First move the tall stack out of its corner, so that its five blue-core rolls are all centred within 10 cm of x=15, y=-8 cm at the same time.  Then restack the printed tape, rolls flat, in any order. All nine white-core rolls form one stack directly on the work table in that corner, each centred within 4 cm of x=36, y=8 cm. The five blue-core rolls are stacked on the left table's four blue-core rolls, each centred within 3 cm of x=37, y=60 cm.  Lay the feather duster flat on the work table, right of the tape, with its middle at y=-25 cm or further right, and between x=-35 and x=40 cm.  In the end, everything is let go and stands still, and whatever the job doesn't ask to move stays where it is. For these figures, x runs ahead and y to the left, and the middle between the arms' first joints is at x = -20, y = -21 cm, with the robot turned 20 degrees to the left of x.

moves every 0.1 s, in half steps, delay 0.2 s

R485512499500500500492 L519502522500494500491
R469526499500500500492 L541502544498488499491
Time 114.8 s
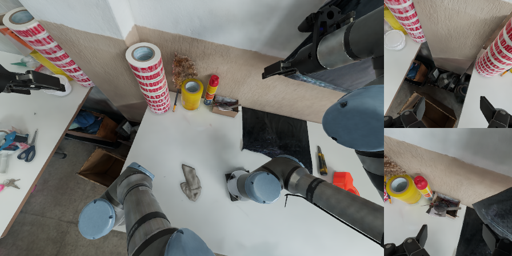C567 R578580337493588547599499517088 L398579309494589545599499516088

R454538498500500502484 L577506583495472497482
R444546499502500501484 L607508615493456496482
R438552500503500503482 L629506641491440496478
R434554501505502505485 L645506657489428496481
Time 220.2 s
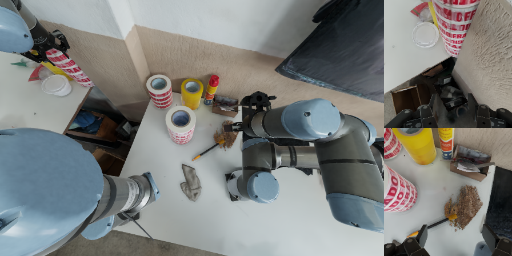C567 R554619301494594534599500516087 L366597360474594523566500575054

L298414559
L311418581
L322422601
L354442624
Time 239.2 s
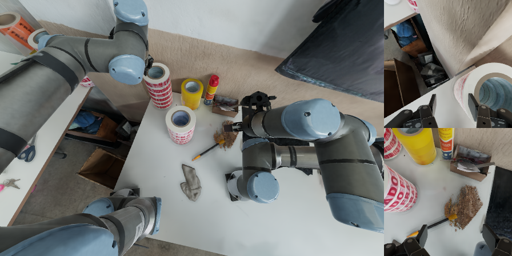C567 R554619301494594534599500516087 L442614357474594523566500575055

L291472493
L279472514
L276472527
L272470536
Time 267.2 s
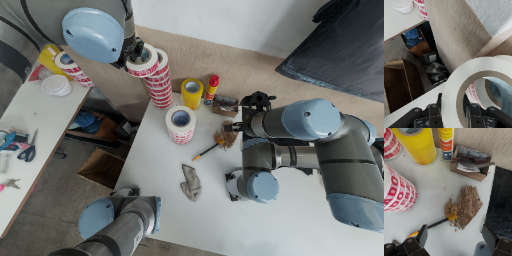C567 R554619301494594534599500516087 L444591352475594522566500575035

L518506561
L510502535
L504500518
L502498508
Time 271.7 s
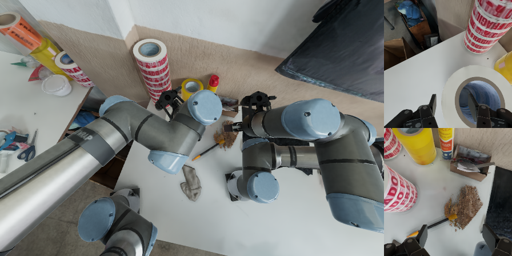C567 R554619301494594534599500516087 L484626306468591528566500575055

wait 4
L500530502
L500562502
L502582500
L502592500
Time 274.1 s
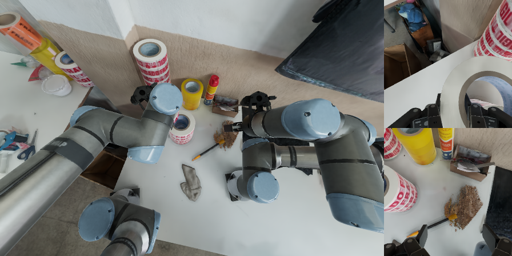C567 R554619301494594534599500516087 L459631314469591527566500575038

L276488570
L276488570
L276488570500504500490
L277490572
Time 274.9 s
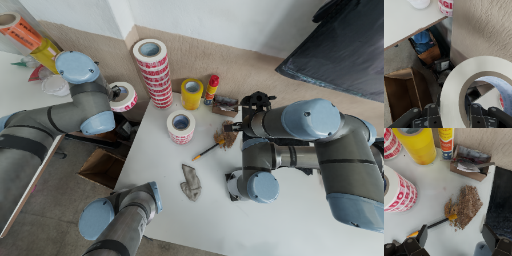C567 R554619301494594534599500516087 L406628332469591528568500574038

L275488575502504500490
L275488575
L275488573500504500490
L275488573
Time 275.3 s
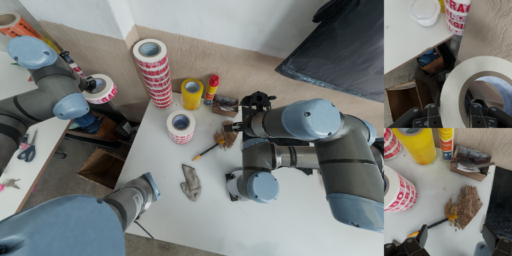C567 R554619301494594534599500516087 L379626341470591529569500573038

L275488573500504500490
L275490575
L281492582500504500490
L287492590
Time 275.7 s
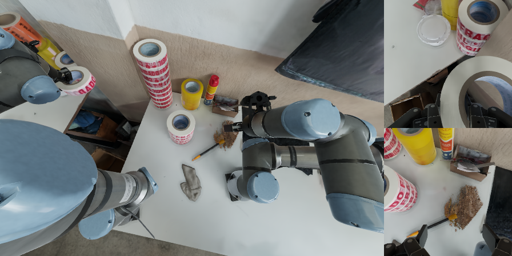C567 R554619301494594534599500516087 L352625349470591529570500572038

L313496613
L338500634500504500490
L382504646
L418510652
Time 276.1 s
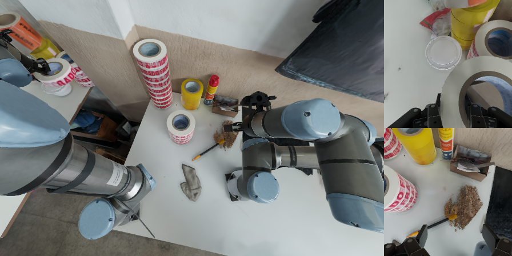C567 R554619301494594534599500516087 L327624360470591529571500571038

L459512643
L487514632
L507514618
L517512607
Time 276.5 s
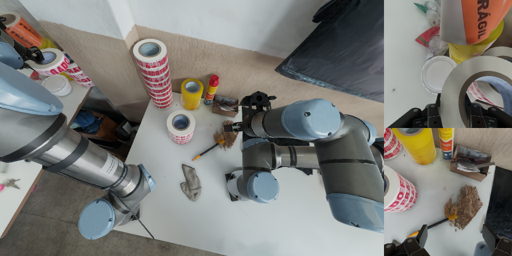C567 R554619301494594534599500516087 L315624377471591530571500570038

L522512595
L522512587
L517508564
L512506544
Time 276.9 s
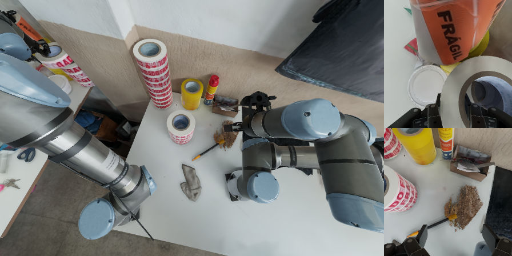C567 R554619301494594534599500516087 L316625390471591530572500570038

L508504525
L505504513
L504504507
L503502505
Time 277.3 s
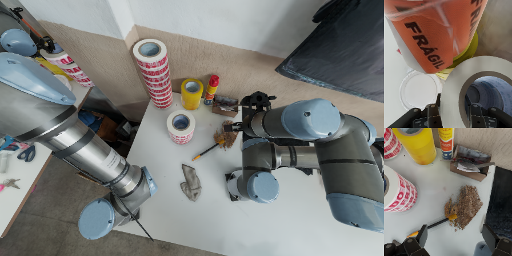C567 R554619301494594534599500516087 L318626396471591530572500570038

L503502503
hold
hold
hold
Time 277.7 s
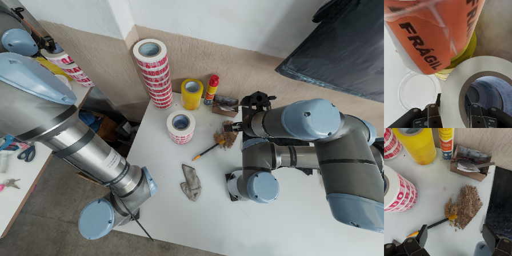C567 R554619301494594534599500516087 L318626397471591530572500570038

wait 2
L498512500
L496524501
L496530501
L496532499
L496528499
L498522499
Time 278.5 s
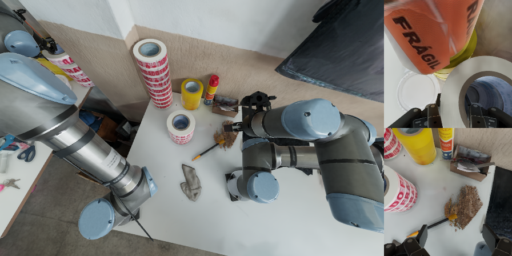C567 R554619301494594534599500516087 L318628397471591530572500570038

L498516499500500500517
L498510499500500500517
L498506499500500500517
L498504499500500500517
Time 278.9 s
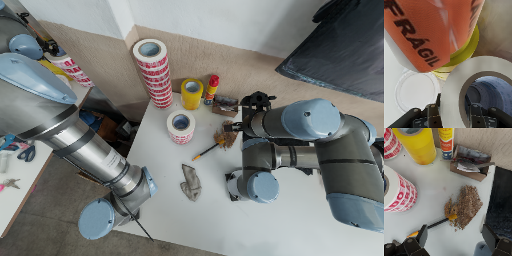C567 R554619301494594534599500516087 L318631397471591530572500570038

L498476499500500500517
L500448500
L496426484
L493406471
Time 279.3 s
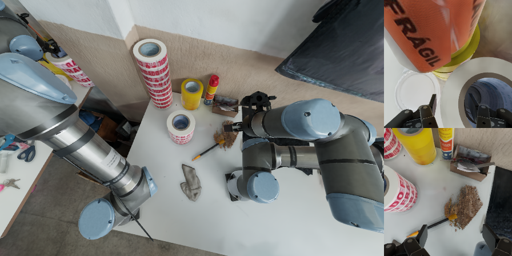C567 R554619301494594534599500516087 L318631397471591530572500570055

L501416434
L508432404
L547458374
L581480354500498498500
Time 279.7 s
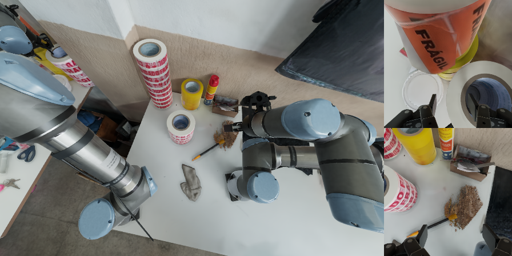C567 R554619301494594534599500516087 L317622394471591530572500570055

L624496354
L654506360
L680514374498498499500
L698518387498498499500
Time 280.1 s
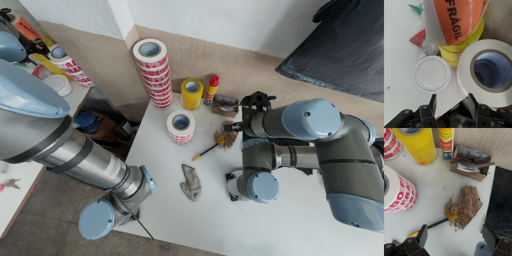C567 R554619301494594534599500516087 L325619378471591529571500570055

L706518397498496499500
L709520402
L712520406498496499500
L712520406
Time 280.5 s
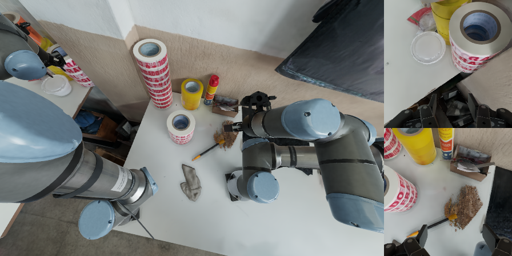C567 R554619301494594534599500516087 L348622364472592528571500571055

L713520408497496497500
L713520408
L713520408
L712520406497496497500
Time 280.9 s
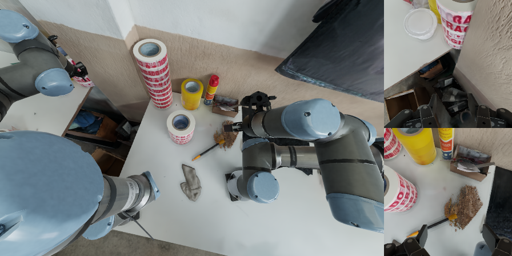C567 R554619301494594534599500516087 L373624353472592527569500572055

L712520406
L712520406497496497500
L712520406
L712520406498496499500
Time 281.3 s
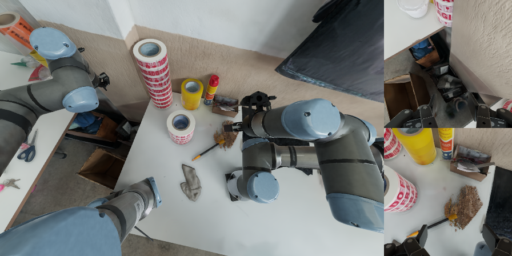C567 R554619301494594534599500516087 L399627342473593525568500573055

L712520406
L712520406498496499500
L712520406
L710520406
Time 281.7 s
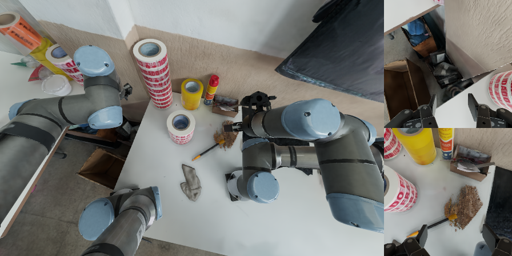C567 R554619301494594534599500516087 L425630331474593524567500574055

L710520406500496498500
L710520406
L708522407
L704524408
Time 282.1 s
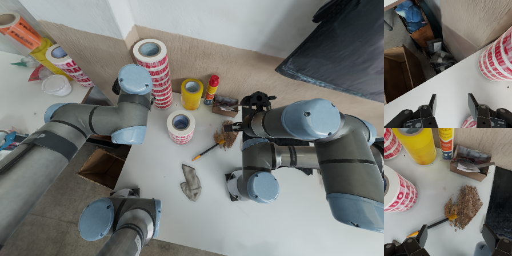C567 R554619301494594534599500516087 L450632321474594523566500575055

L675522423
L645520436
L598514455
L561508471
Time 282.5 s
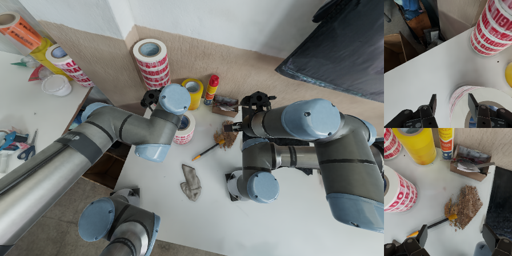C567 R554619301494594534599500516087 L474635310474594523566500575055

L533504484
L517500492
L507498496
hold
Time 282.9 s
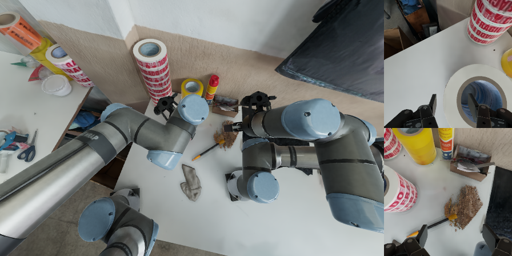C567 R554619301494594534599500516087 L483637306474594523566500575055

hold
hold
hold
hold
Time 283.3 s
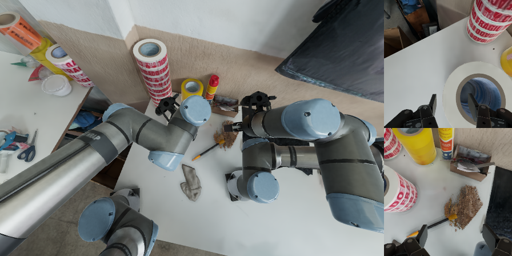C567 R554619301494594534599500516087 L484637305474594523566500575055

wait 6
L502534501
L502568501
L500586502
L500592500
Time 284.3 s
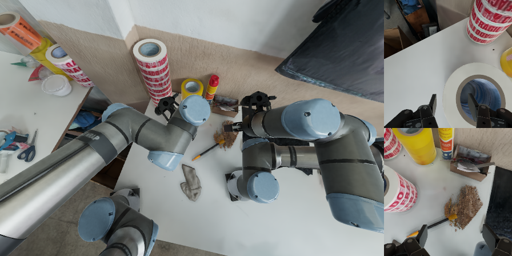C567 R554619301494594534599500516087 L484637306474594523566499575055

L500572500
L500550498
L500526498498500499460
L500510498498500499460
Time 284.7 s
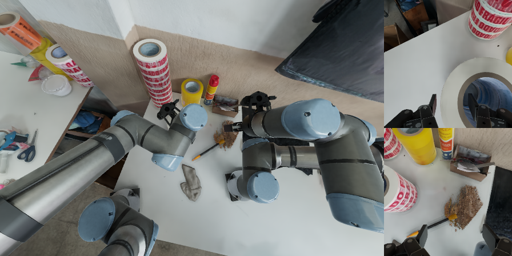C567 R554619301494594534599500516087 L484647306474594523566499575055

L500502500498500499460
L500498500
L486476503498500500460
L473456508500500500463
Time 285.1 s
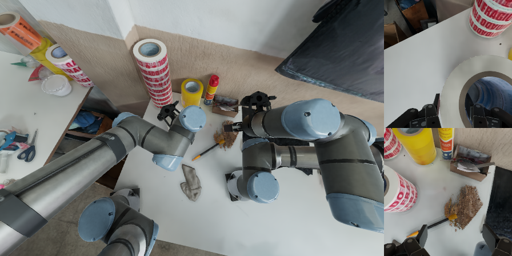C567 R554619301494594534599500516087 L484649306475594523566500575040

L426442525500500500463
L382436542500500500463
L340440555
L311446562500502500490
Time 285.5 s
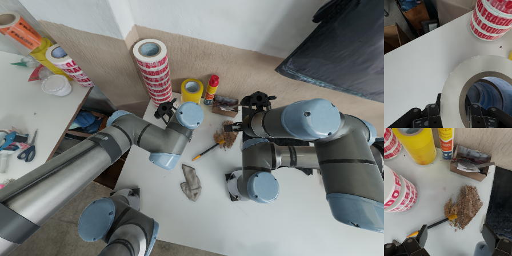C567 R554619301494594534599500516087 L480645307475594522566500575037

L294454566
L284458568
L280460569500504500490
L278460570
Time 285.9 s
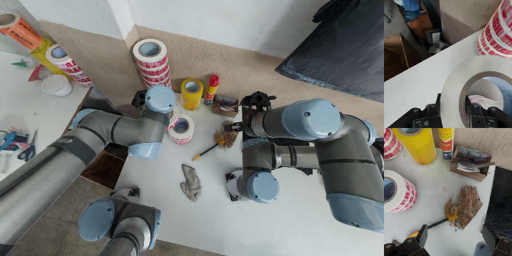C567 R554619301494594534599500516087 L459639314475594522566500575037

L278460570
L277458572502504501490
L277456572
L277458572
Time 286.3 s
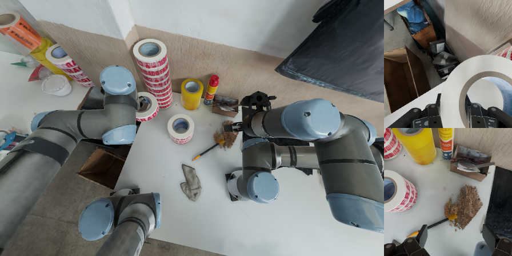C567 R554619301494594534599500516087 L433634323475594522567500574037

L275460573500504500490
L275460573
L275460573
L275460573500504500490
